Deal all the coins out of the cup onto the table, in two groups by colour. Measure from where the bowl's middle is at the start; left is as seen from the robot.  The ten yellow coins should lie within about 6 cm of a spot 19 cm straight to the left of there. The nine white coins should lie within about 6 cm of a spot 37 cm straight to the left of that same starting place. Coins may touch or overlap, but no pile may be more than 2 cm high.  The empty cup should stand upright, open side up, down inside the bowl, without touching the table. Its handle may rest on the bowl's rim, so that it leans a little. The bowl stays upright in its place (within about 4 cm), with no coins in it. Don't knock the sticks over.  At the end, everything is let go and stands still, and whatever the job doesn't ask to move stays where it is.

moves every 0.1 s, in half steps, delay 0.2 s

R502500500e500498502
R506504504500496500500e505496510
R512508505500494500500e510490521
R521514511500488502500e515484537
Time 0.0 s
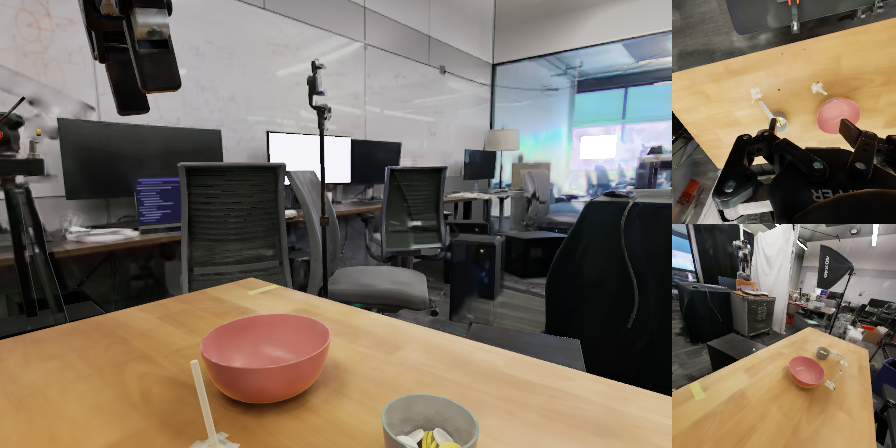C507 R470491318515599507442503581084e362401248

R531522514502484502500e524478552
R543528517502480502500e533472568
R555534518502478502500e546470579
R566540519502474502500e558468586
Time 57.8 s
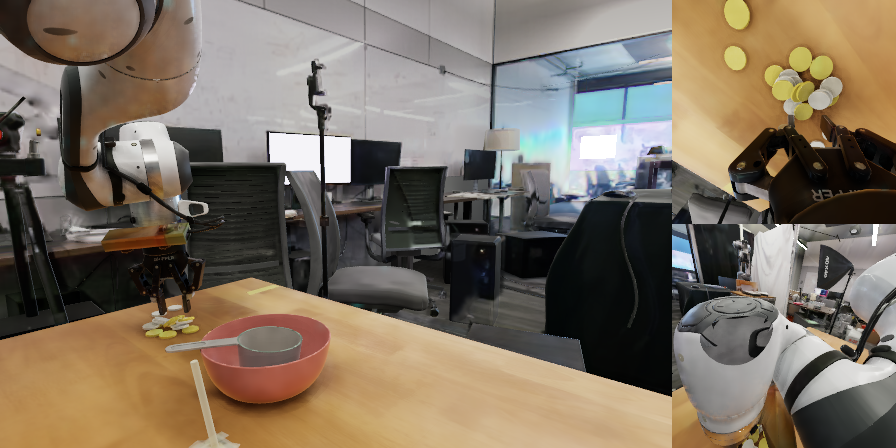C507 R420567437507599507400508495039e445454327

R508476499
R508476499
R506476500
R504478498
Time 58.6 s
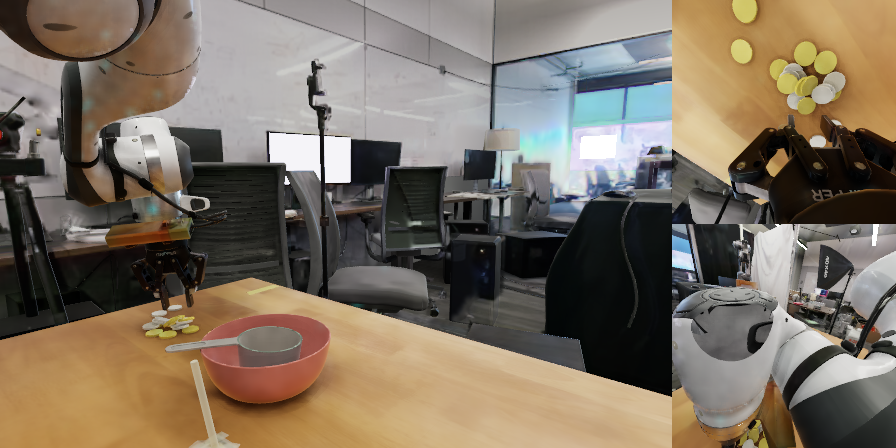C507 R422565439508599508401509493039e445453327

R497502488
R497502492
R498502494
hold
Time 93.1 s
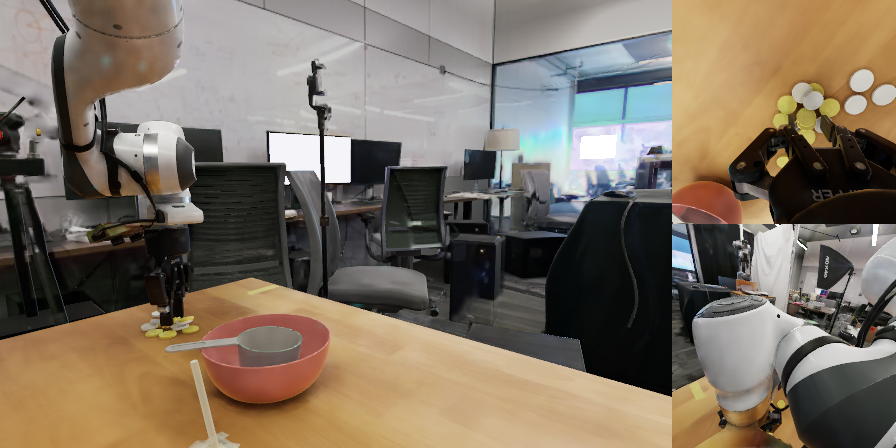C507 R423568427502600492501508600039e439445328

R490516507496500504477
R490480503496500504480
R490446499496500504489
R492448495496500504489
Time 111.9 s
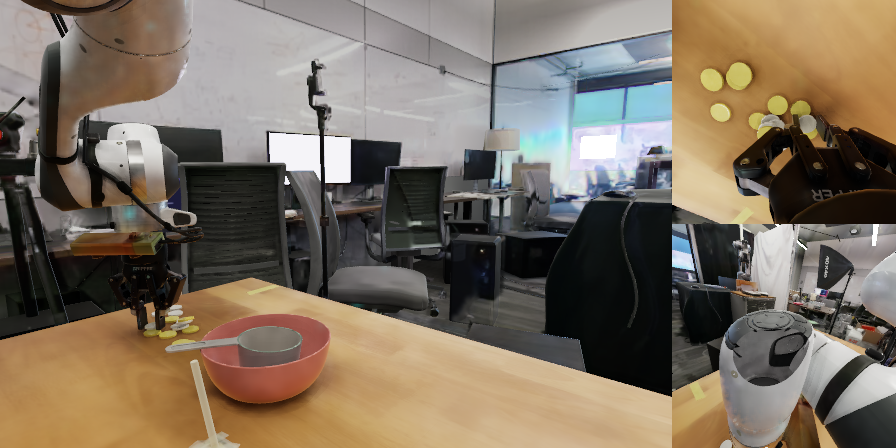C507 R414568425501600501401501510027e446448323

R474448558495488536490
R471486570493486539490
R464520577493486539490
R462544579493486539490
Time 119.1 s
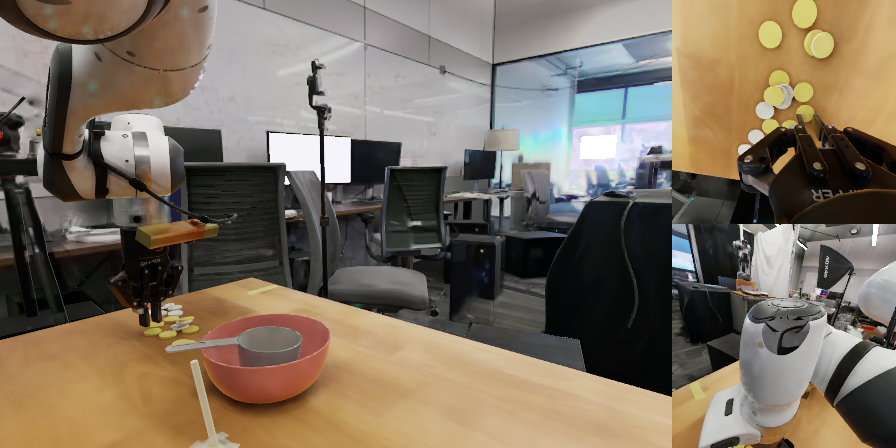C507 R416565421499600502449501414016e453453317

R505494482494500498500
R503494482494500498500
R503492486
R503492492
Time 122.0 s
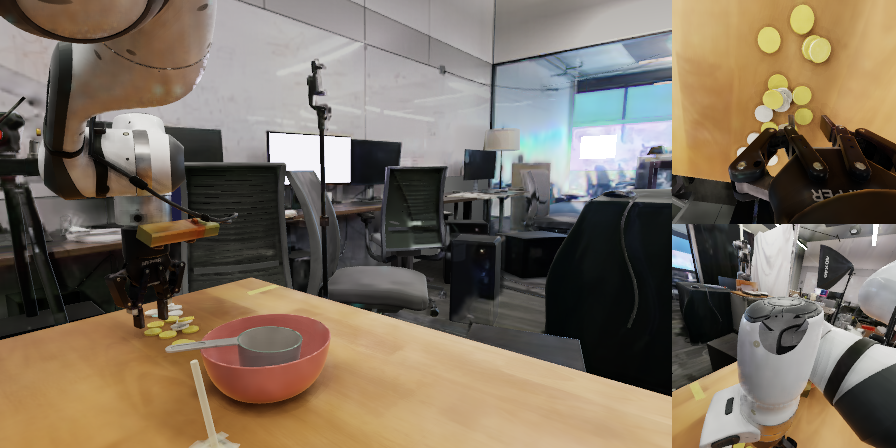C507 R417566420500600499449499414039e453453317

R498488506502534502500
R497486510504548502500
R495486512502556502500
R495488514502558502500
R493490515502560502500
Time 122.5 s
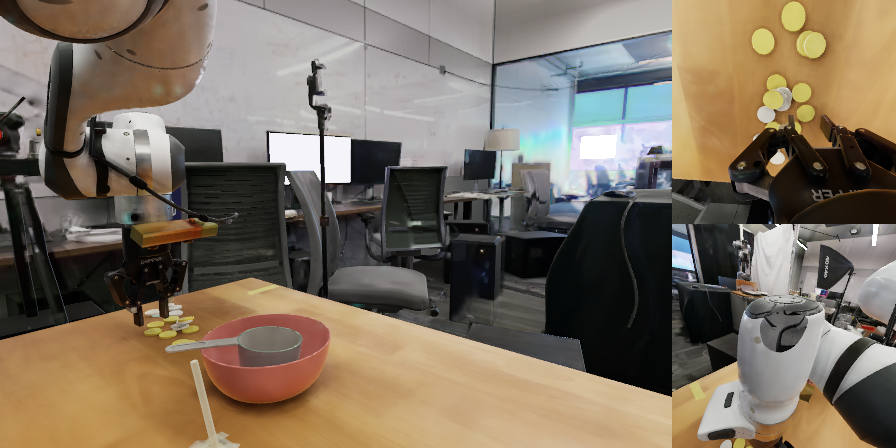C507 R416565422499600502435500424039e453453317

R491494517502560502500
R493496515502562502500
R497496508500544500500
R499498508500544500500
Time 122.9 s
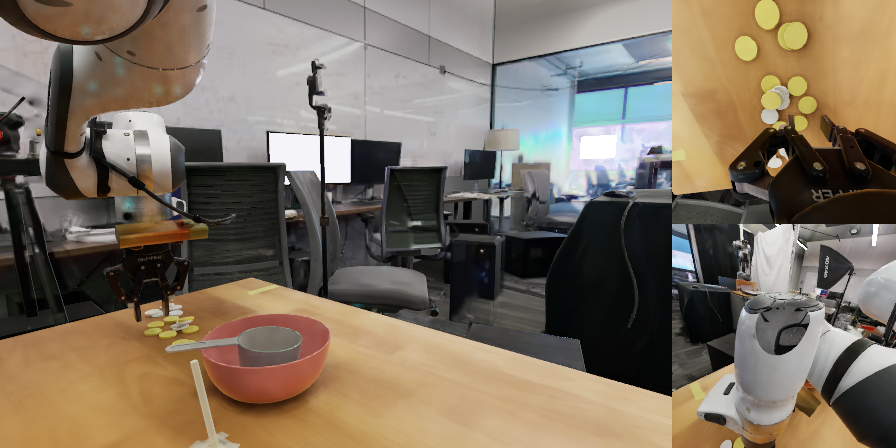C507 R415565425497600505416500446039e453453318

R501500508500546500500
R500500504500540500500
R502502502500542500500
R502506502500546500500
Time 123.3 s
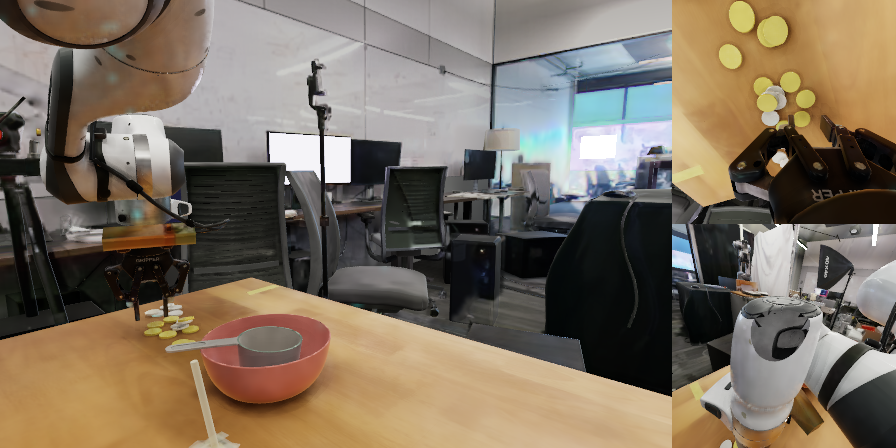C507 R414566427497600506407499463039e452453319

R504504500498540498500
R504500498498528496500
R506494498498516496500
R506492496498510496500
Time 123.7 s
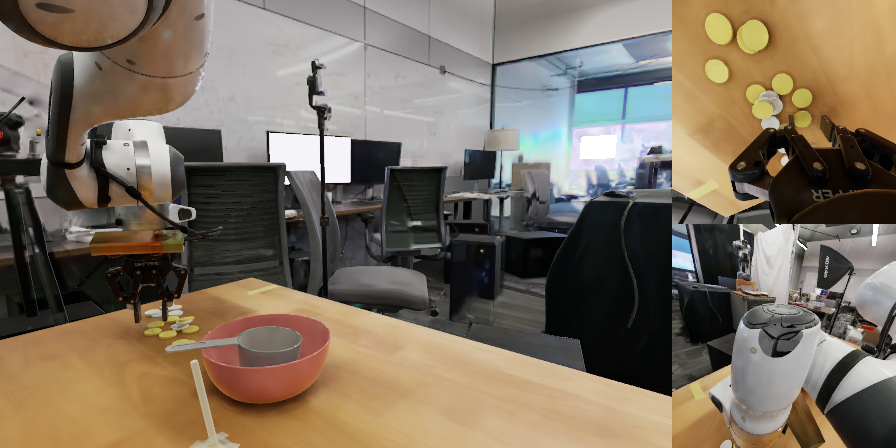C507 R413567428496600507402498478039e451454320

R508492495498508496500
R508492493498506496500
R506492494498504496500
R504492494
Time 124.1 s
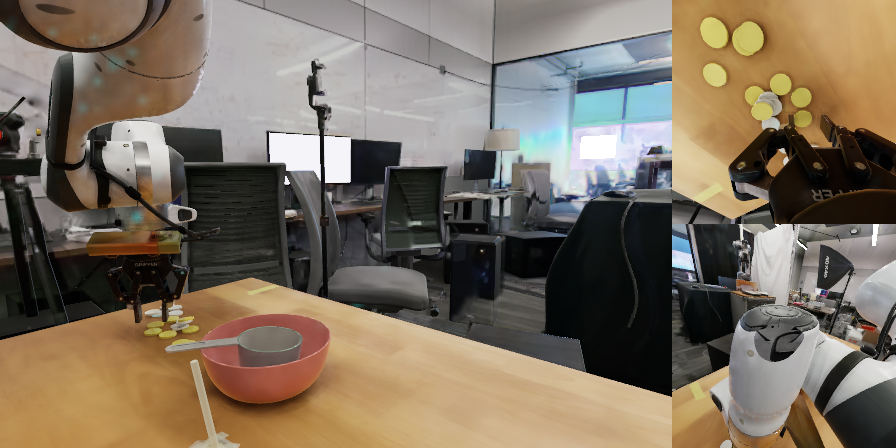C507 R414567428497600507402498483039e451453320

R500494494
R497498492
R497500492
R497502492
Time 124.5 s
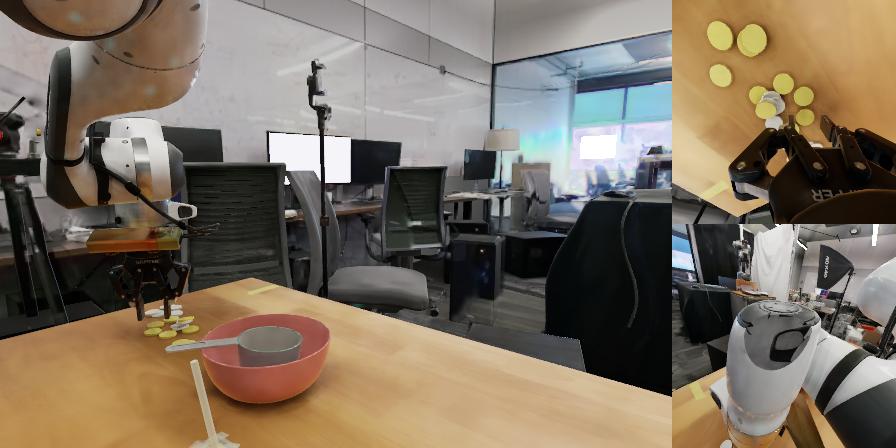C507 R414566428499600507401500484039e450452321

R497502492
R498502494
hold
hold
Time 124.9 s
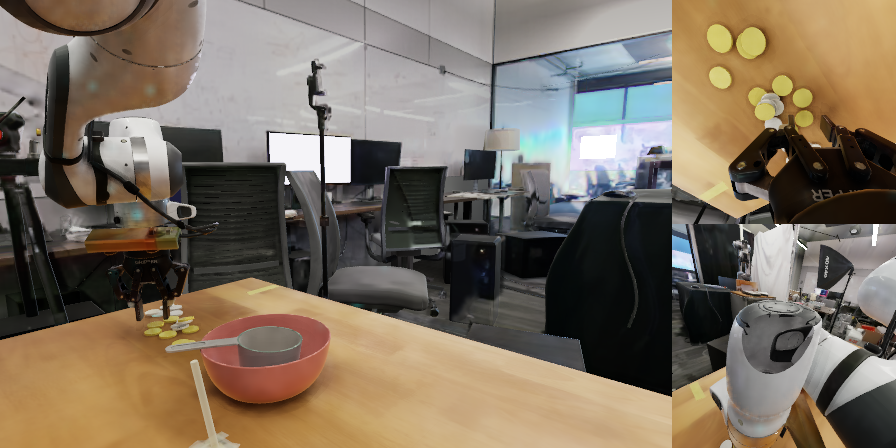C507 R414566428499600506401500484039e450451321

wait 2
R500504500
R500510502
R498514502
R498516502
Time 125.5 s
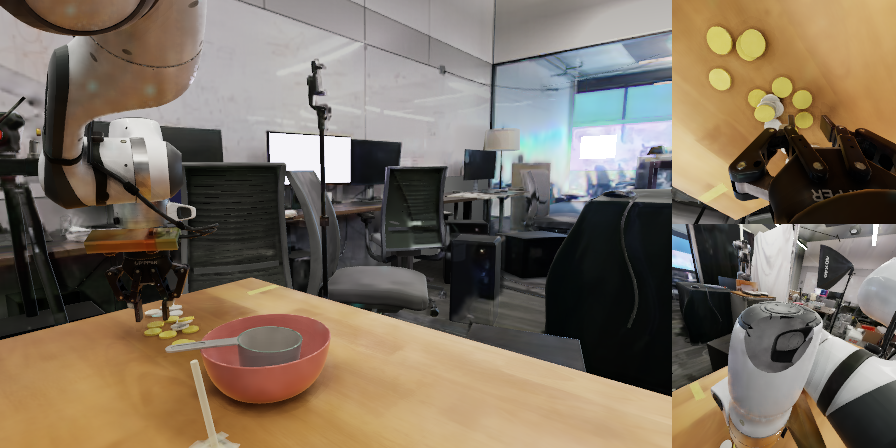C507 R414567427499600506401500484039e450451320

R496518504
R496518506
R495518510
R493518513
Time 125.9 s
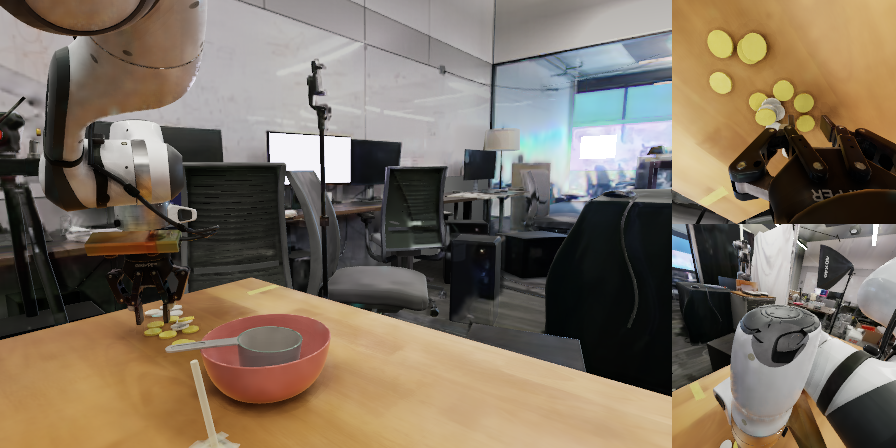C507 R415568426499600505401500484039e450451320

R491518515
R491520515
R489520517
R491522517
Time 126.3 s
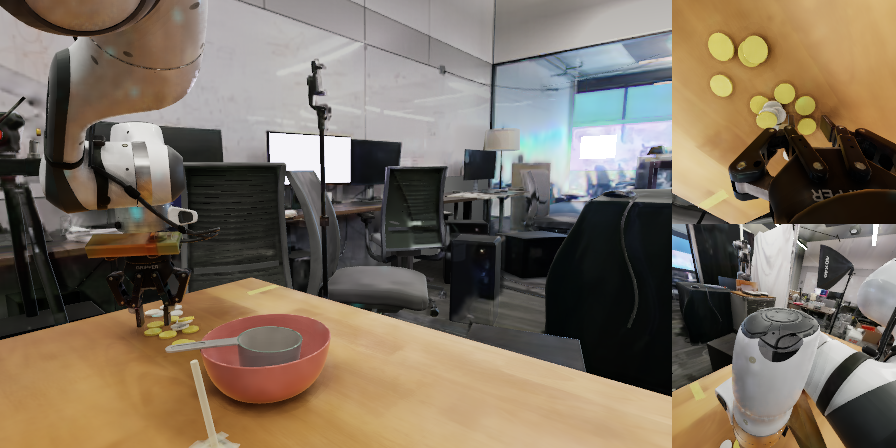C507 R415569426499600505401500484039e450451320

R489520519
R491520519
R489518521504500502477
R491516521504500502477
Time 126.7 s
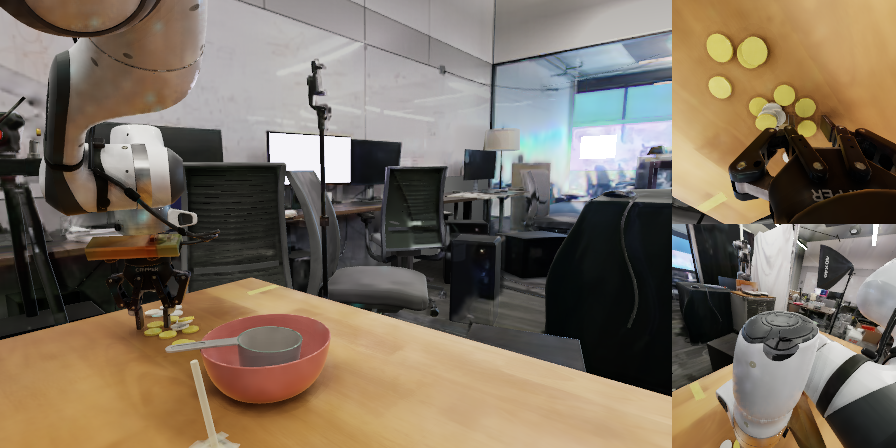C507 R415570425500600504401500484039e450452321

R491480517506500502480
R491444515506500502489
R493446513504500502492
R496456504502500500492
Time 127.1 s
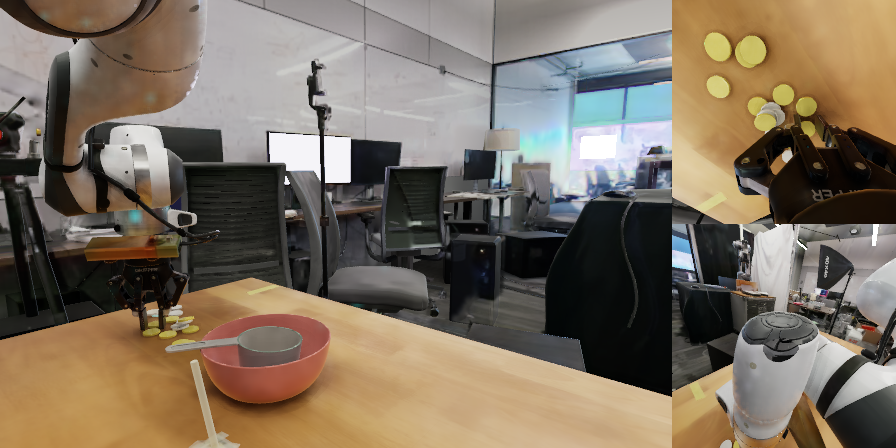C507 R414568426499600506401500484024e450451321

R502476494498500500492
R501488488
R499492488
R499492488
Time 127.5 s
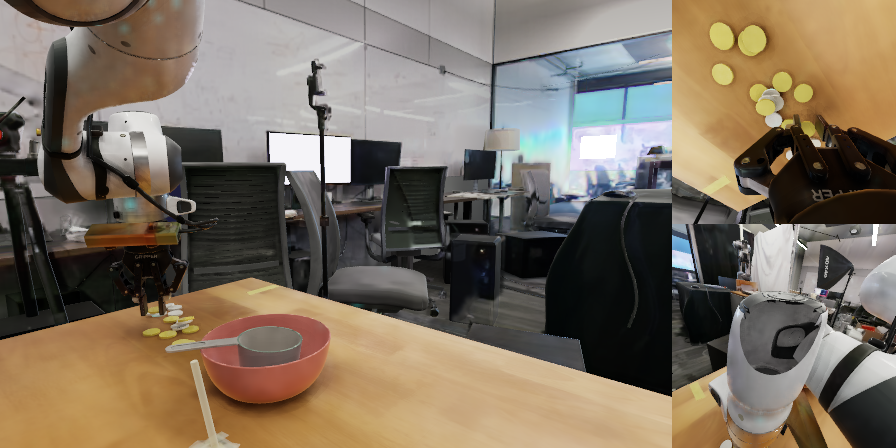C507 R414564428499600508401500484024e450450320

R499492490
R502492494
R502494496
hold
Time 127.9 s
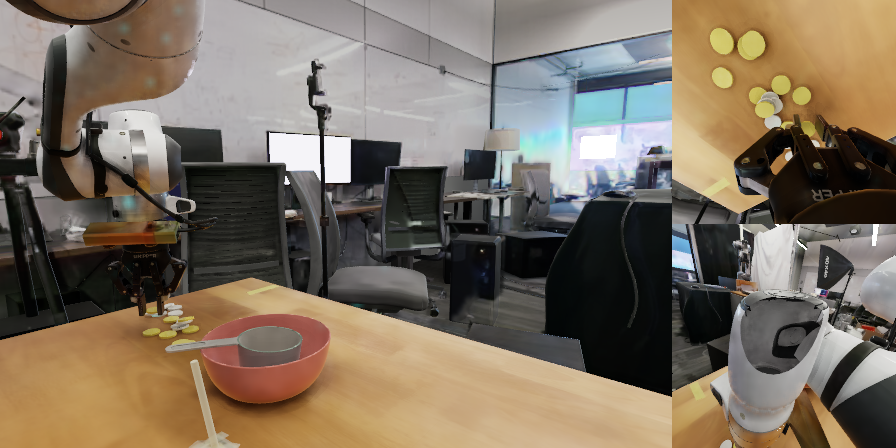C507 R414563427498600507401499485024e450450319

hold
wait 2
R523488492500514500490
R545476483498528500490
R568474471496542500490
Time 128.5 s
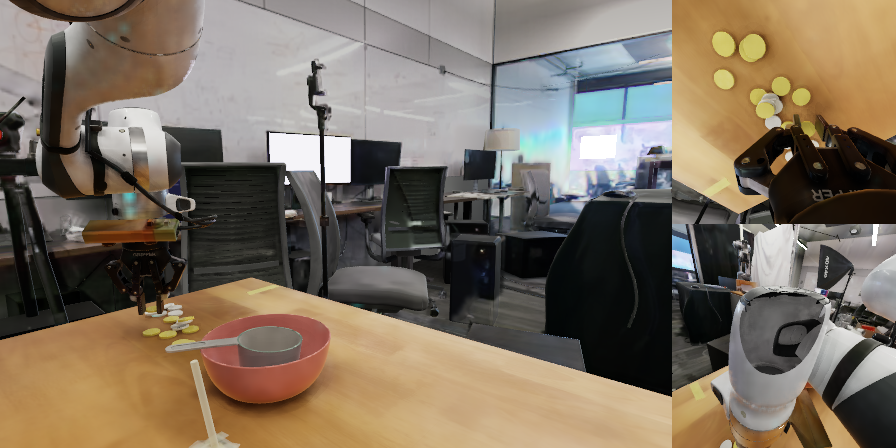C507 R414563427498600506401499485024e450449319

R581478462496550498490
R583486458496552498490
R581494458496554498490
R581502458496554500490
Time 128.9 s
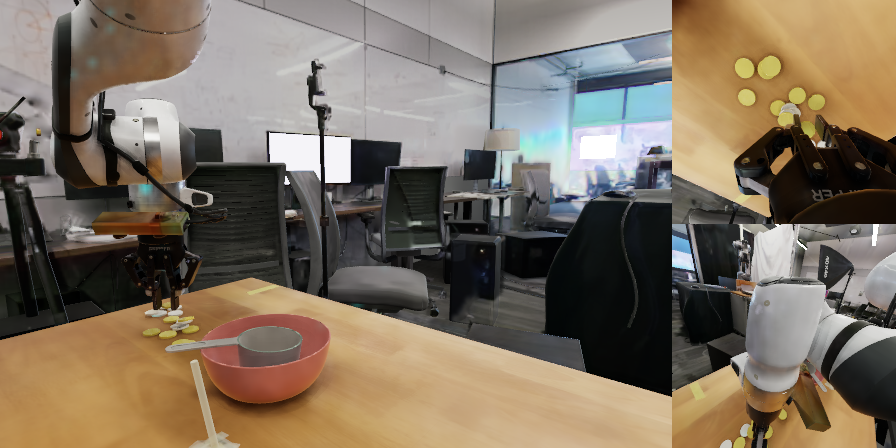C507 R426559422499600504400499506024e453446313

R581508460496554500490
R583516460496554498490
R581520462496556498490
R576532466496556498490
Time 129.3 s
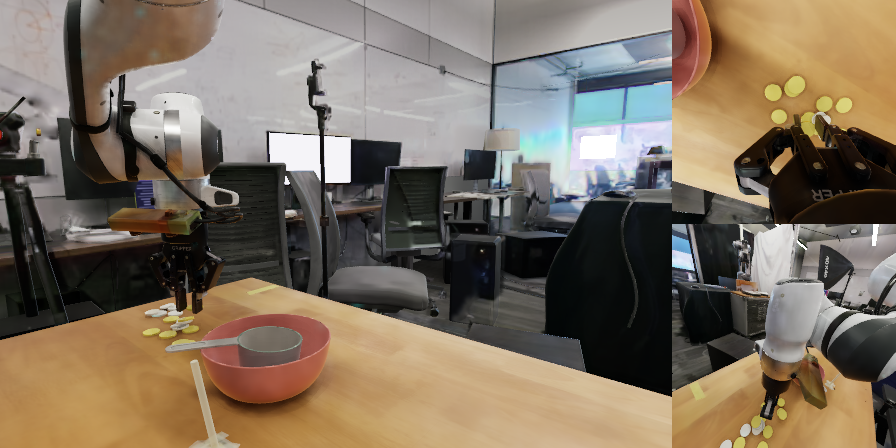C507 R438559416499600502405498531024e455443308

R570540471498556498490
R547542485500540498490
R526538502502524500490
R507530516504512500490
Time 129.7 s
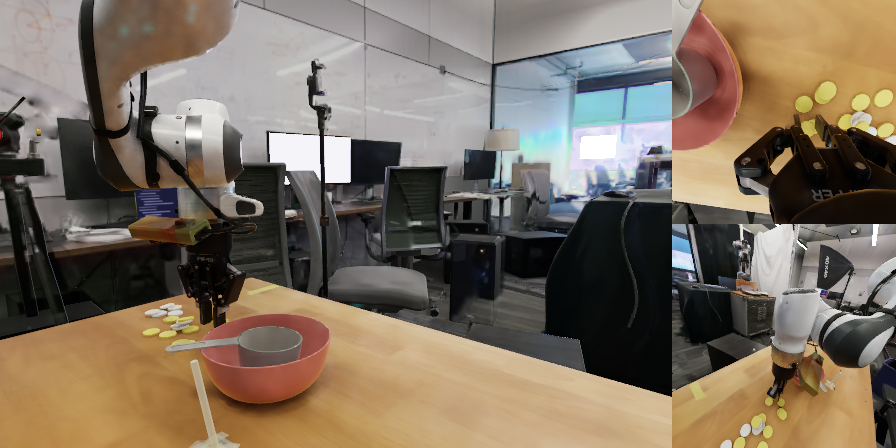C507 R448563410500600498414501552024e457443304

R500524522506508500490
R494520527506506500515
R494518527506506500515
R496494526506506500515
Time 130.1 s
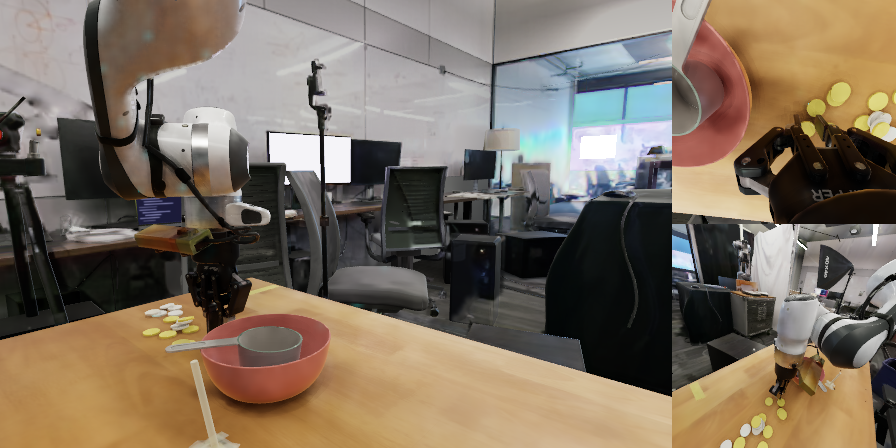C507 R451566407500600497417502556024e457443304

R498472526506504500507
R472460532506520500500
R448454536506536500500
R452466528504532500500
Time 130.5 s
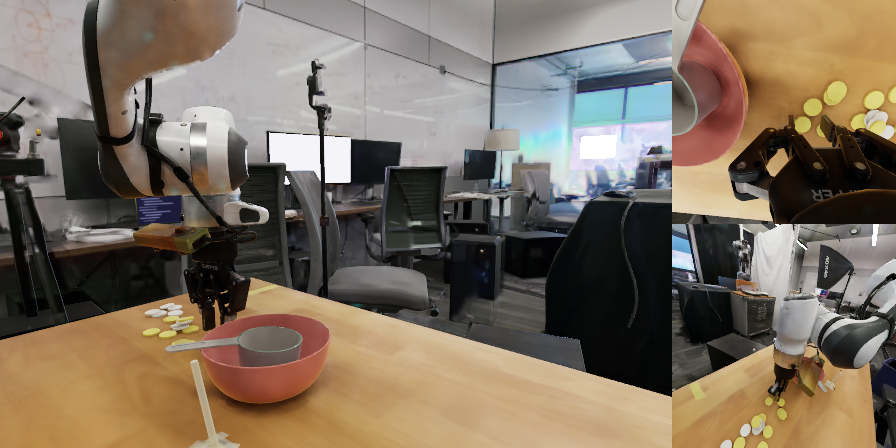C507 R449564409500600498418501558039e457443305

R436482527502536498500
R426492526502542498500
R439498522502536498500
R432504527502538498500
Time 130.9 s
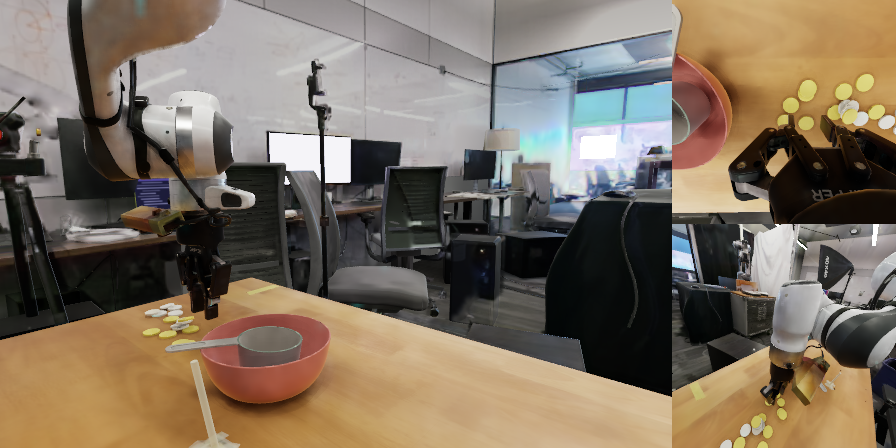C507 R441559413499600499430500572039e454440307

R428508529502544498500
R442510526502538498500
R442516526502538498500
R446520528504536498500
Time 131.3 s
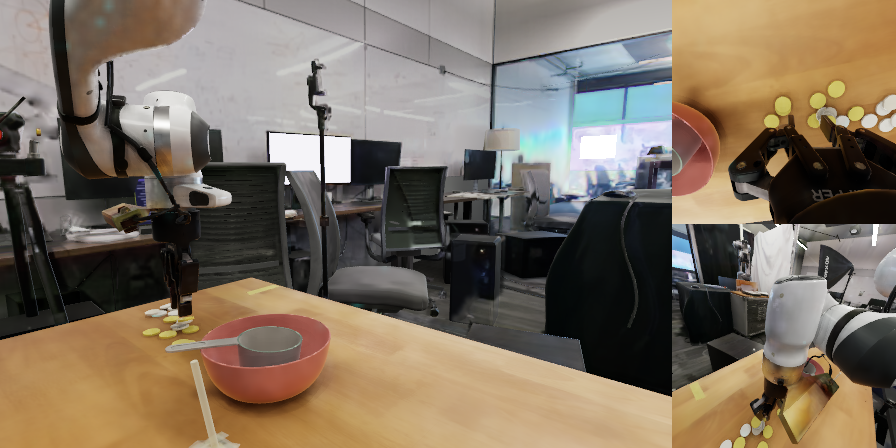C507 R431559415499600499442501582039e451439311

R450522528504536498500
R464520527504528498500
R474524526504526498500
R482526525506524500500
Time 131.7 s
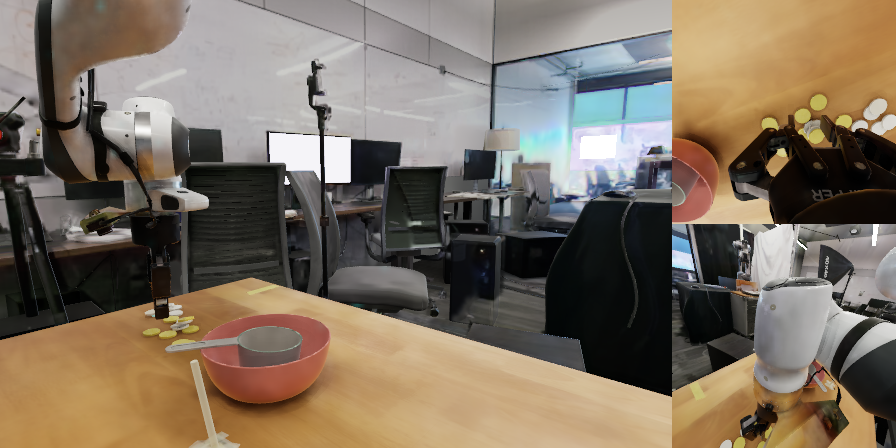C507 R421561417499600497457502590039e448439316

R486528527506522500500
R488528525506520500500
R488528525506518500500
R486528527506516500500
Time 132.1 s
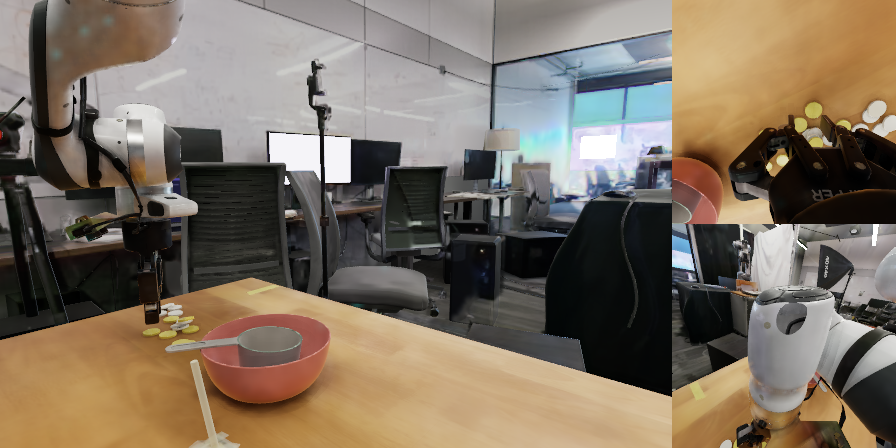C507 R419563417500600497466502594039e446439318

R486528527506514500500
R484528527506514500500
R486526527506512500500
R490522527506508502500
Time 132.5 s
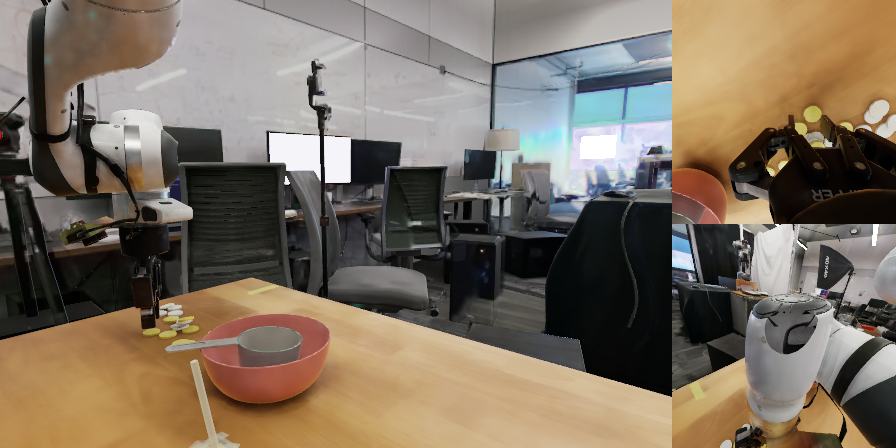C507 R418565418500600497471503596039e445440319

R494520525506506502500
R496518524506504502500
R494520525506504502500
R494518523506504502500
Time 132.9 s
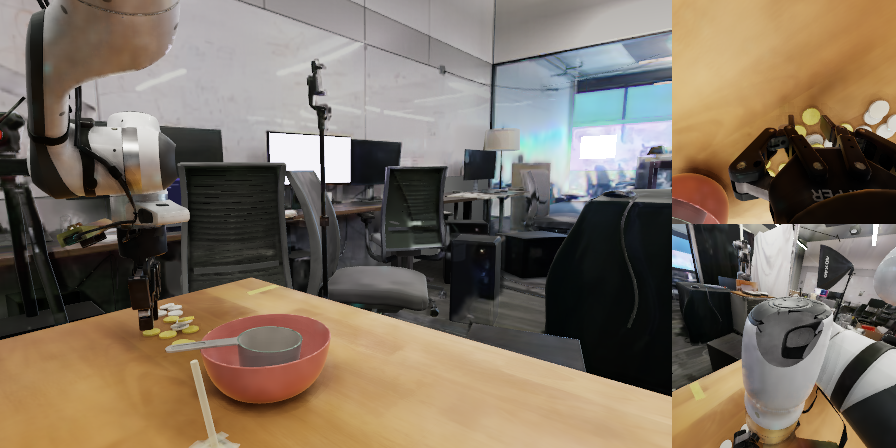C507 R417565418501600497474503596039e444440320

R493518521
R493514515
R497510510
R500506506
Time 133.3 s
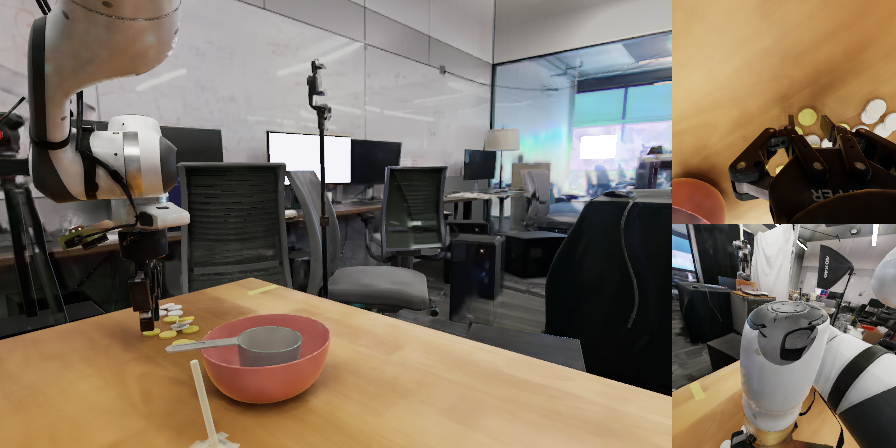C507 R416567420500600499475501597039e444441321

hold
hold
hold
R500496498
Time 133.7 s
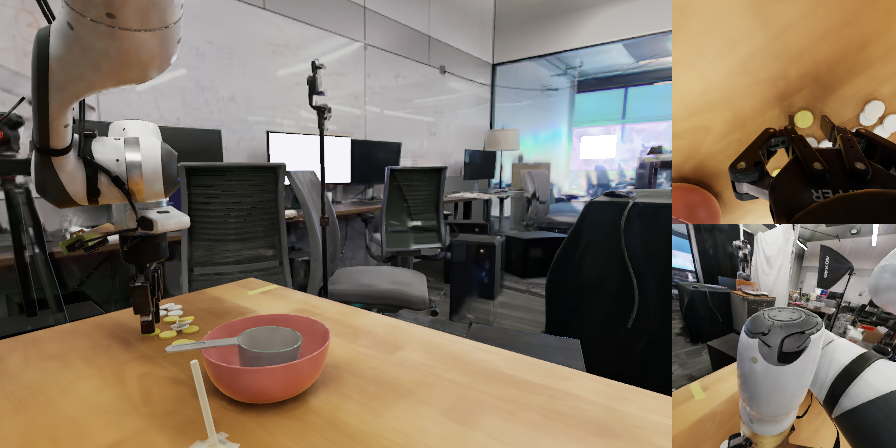C507 R416568421500600500475500597039e444442322

R500498496
R500498496
R500498496
R500498496
R500498496
R500498496
R500502496
R502506494
R502508494
R502512494
R500512496
R500514498
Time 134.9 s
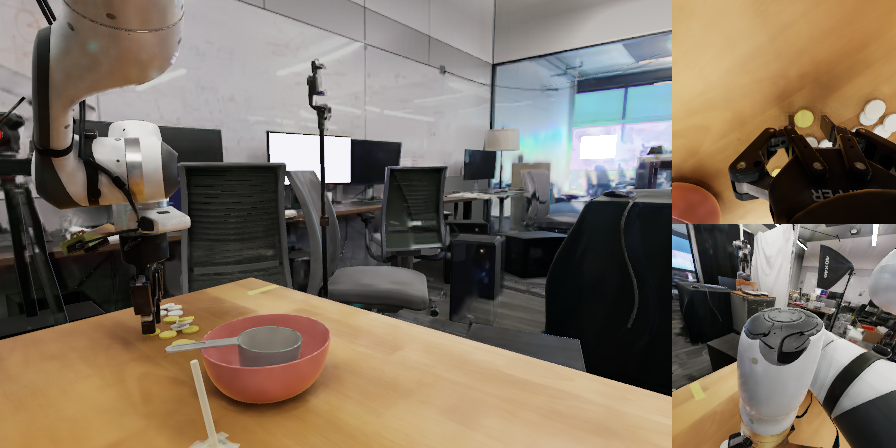C507 R416568421500600500475500597039e444442322

R498514500
R496516502
R496516502
R496516502
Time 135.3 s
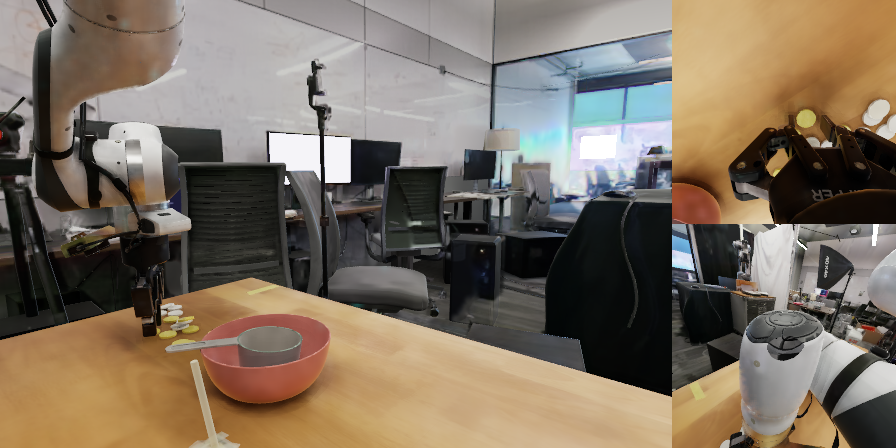C507 R417569421500600500475500597039e444443322

R496514502
R496514504
R496512504500500500477
R496512504500500500477
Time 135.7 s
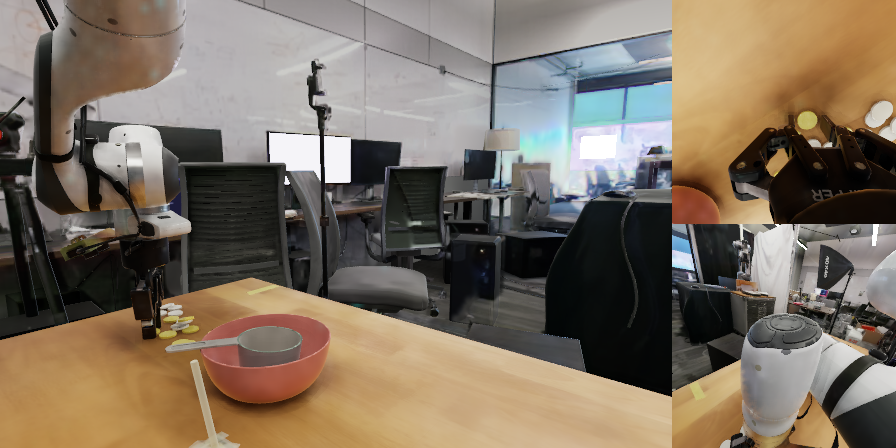C507 R417570421500600500475500597039e445443322

R496478500500500500480
R496444498500502502489
R524434494500488502490
R555428484498476500490
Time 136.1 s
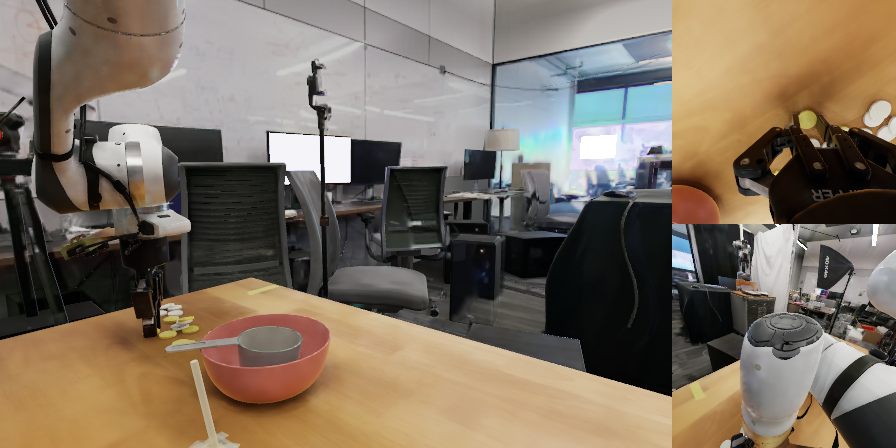C507 R416569421500600501475499597027e445442321

R570440473494470500490
R584464466492464501490
R586482464492462501490
R582494466492460503490
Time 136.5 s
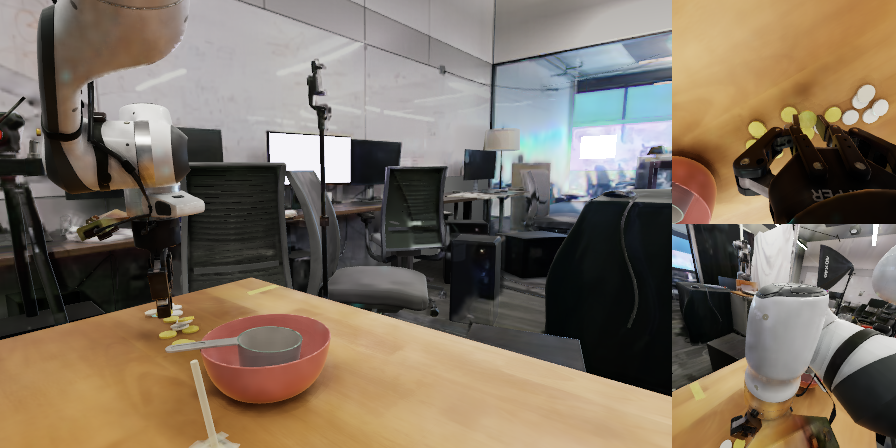C507 R424561423501600503466497594027e447440318

R578512470492460503490
R576526476492458503490
R569536483494460502490
R545540491494472502490
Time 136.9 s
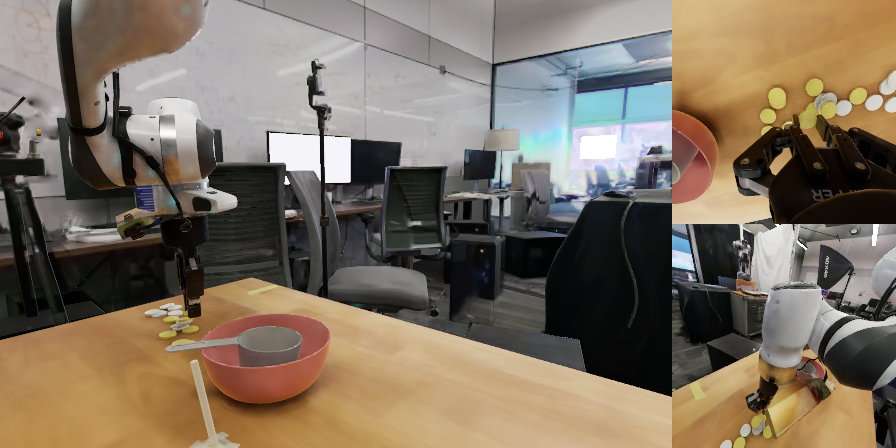C507 R439561418501600502447499585027e451440312

R524540496494482502490
R506532502496490502490
R500526504496492502490
R500516506496494502514
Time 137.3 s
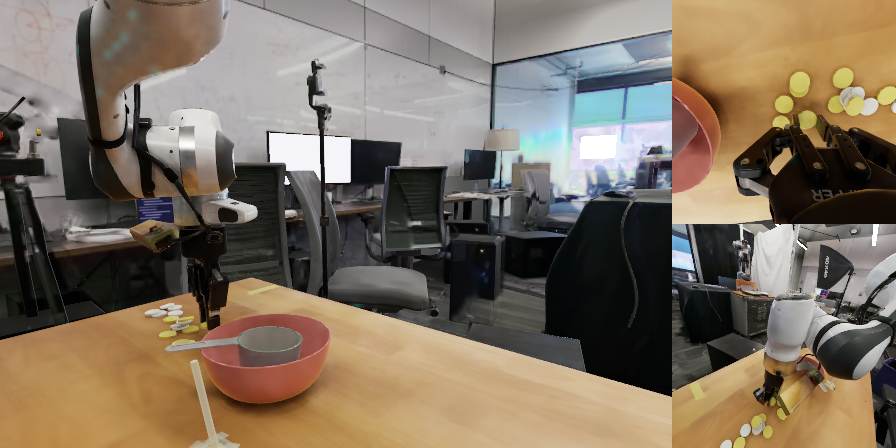C507 R444566416501600501439499579027e453443311

R503508508498496500513
R505484508498496500512
R504460506
R478446506496482500500
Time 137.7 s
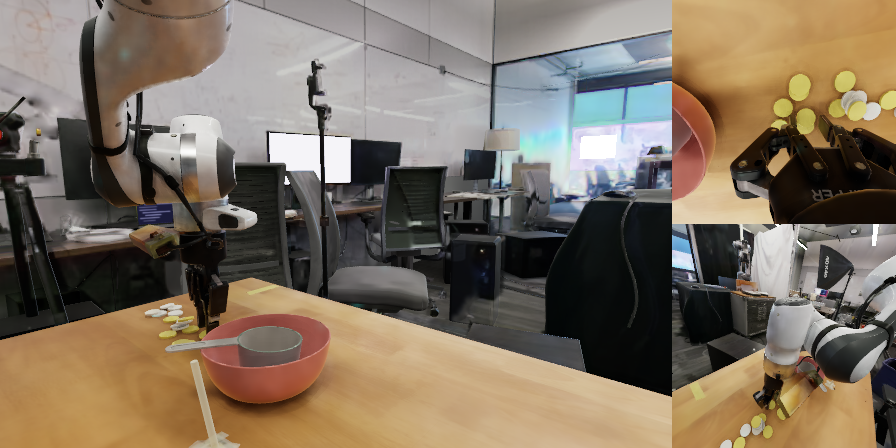C507 R443567416500600501438499579037e454444311

R452438502496470498500
R455452493494474498500
R445472486492472499500
R447488482492470499500
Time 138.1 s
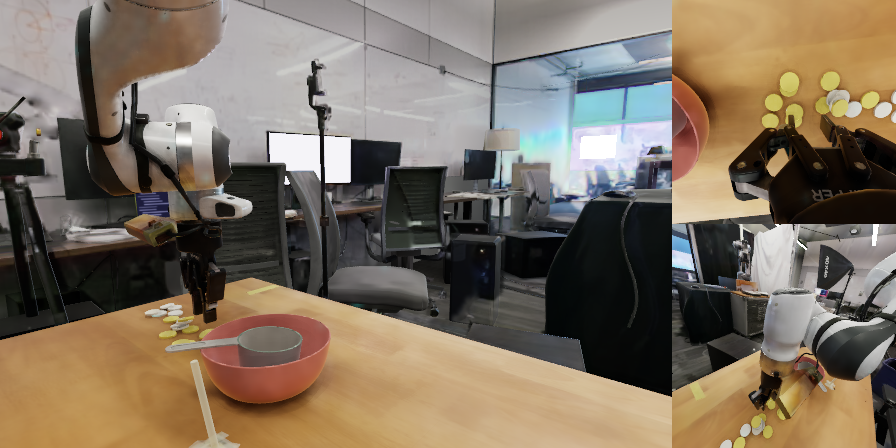C507 R440562420500600503433497574039e453443311

R445498482492470499500
R461498485492476499500
R473504488494480498500
R483510489496480496500
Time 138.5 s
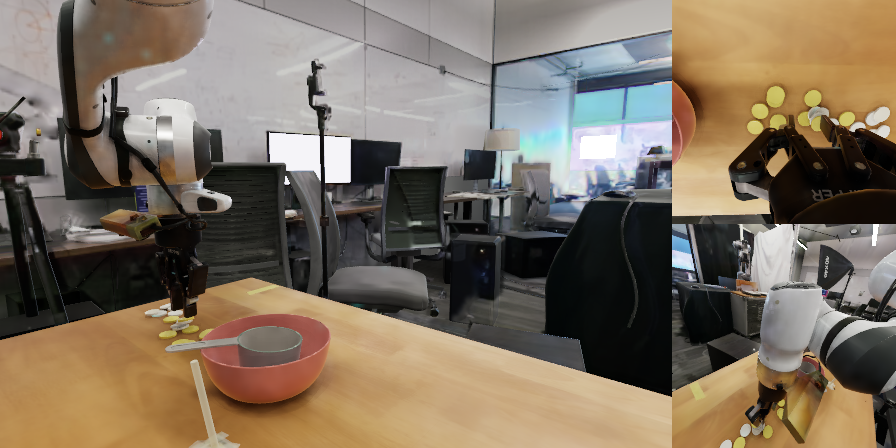C507 R431561419499600502424498565039e452442312

R489514491496482496500
R491518491496482498500
R492520495496484498500
R492520497496486498500
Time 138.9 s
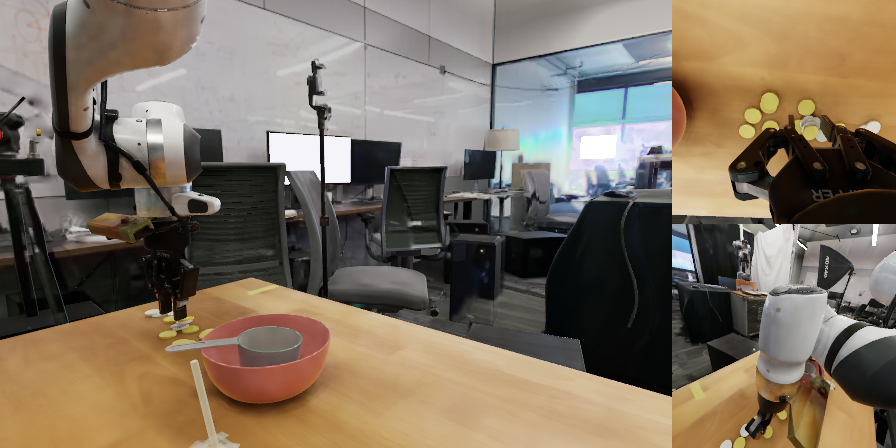C507 R427562418499600502419498559039e451442313

R492522499496486498500
R490522499496486500500
R494518500498488500500
R500512502498492500500
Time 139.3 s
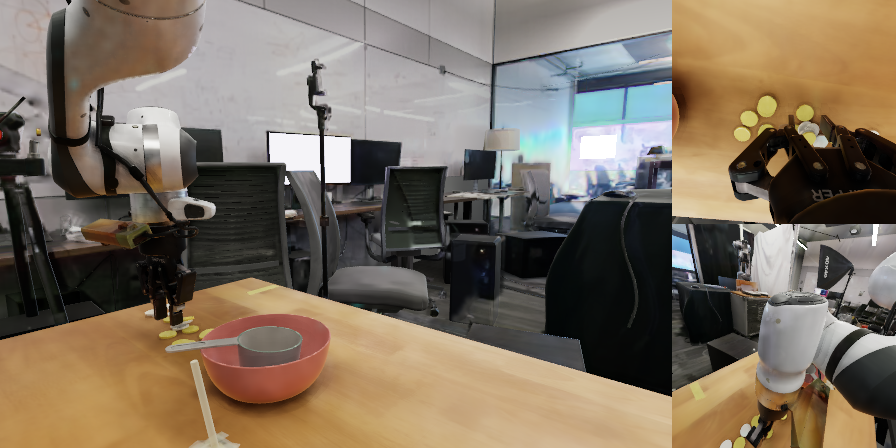C507 R425564418500600501416499555039e451443314

R504508502498494500500
R504506504
R504504504
R504504504
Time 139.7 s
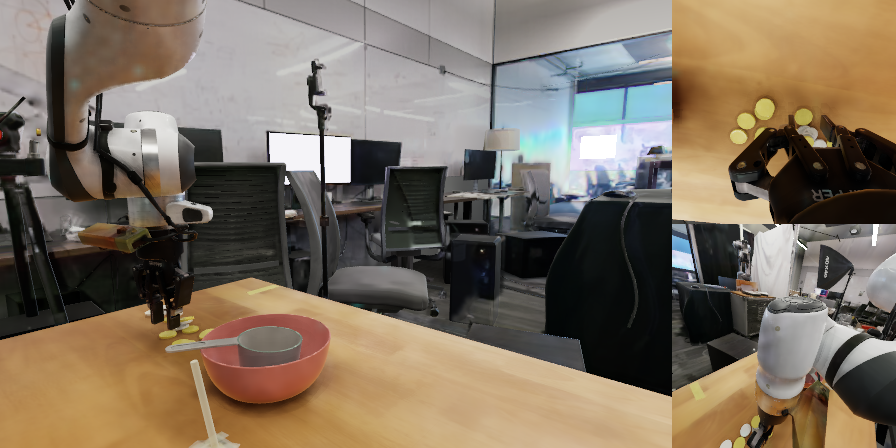C507 R424566417500600500415499553039e451444315

R504504504
R502504504
R500502504
hold
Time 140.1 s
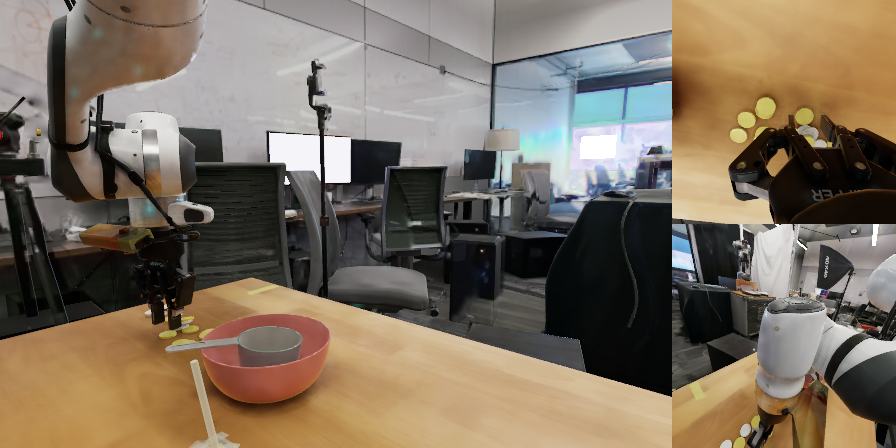C507 R425566418500600500414500551039e451444315

hold
hold
R502498496
R502498496
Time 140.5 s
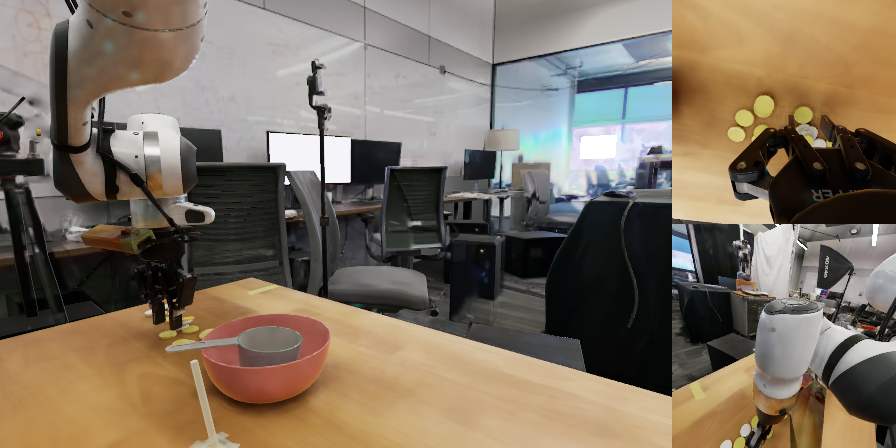C507 R425566418500600500414500551039e451445316

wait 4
R498504498
R498512498
R498516498
R498520498
R498520500
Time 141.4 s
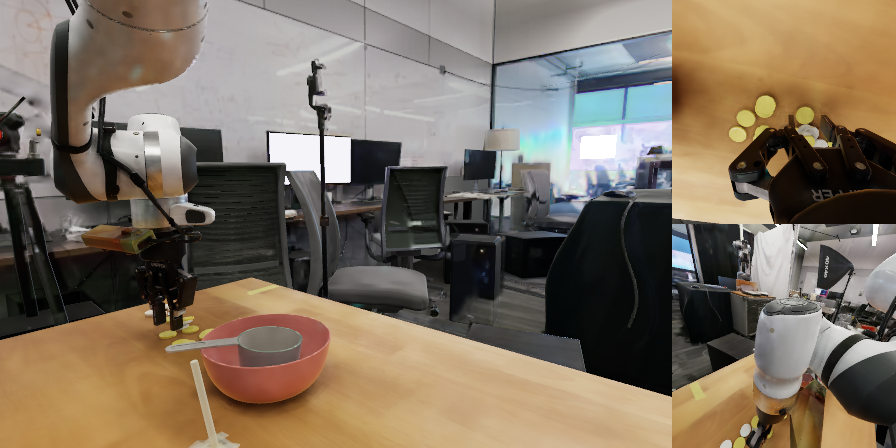C507 R425567418500600500414500551039e451445316

R498518504
R499516508
R499514510
R499514510
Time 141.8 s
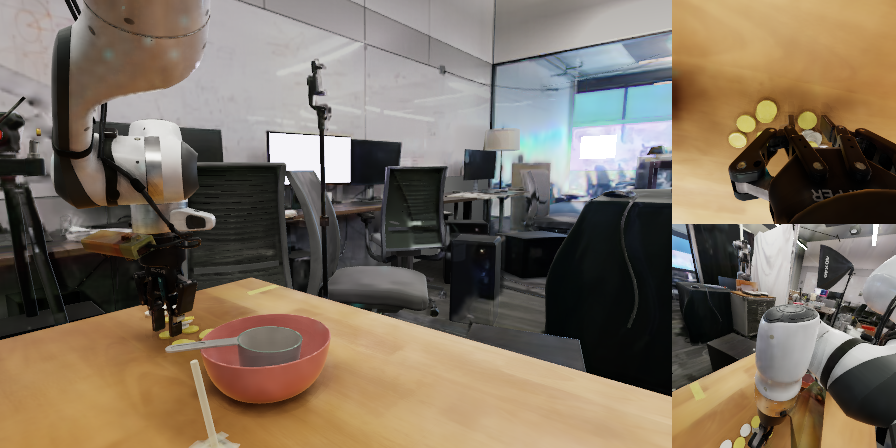C507 R425569417499600498414500551039e451446316

R499514510
R501514510
R501514510
R501512512
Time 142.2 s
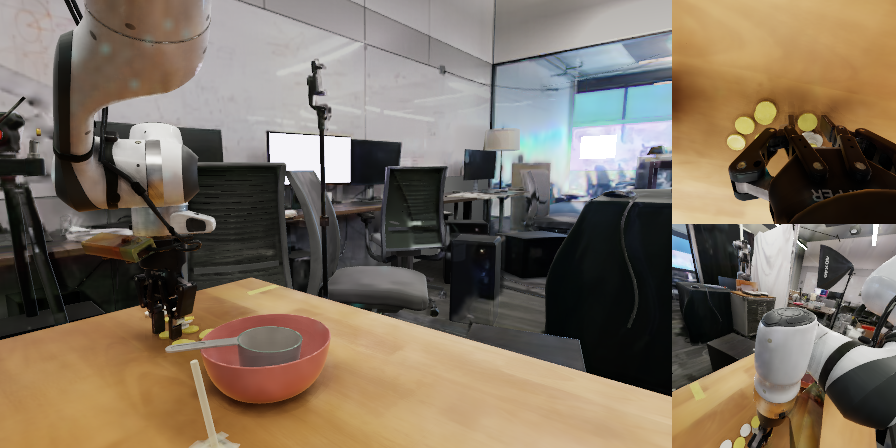C507 R425570417499600498414500551039e451447317

R501512510
R501512510504500498477
R501512510504500498477
R498478506504500500480
